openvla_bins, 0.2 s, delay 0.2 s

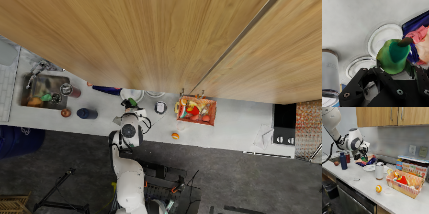R -182 -26 1190, -8 -41 91, -79 -53 -31, 55. Camera 1357, -1 -9 -100

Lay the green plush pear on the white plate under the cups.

122 110 151 130 127 126 46
